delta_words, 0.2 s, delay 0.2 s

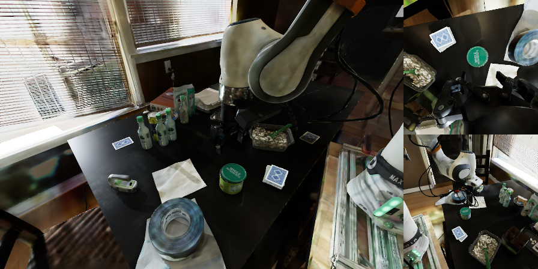R 84 362 427, 0 100 1, -82 0 -57, 88. Camera 523, -1 59 81, 100 3 0

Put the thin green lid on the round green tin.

R left 1 up 1 tipright 1
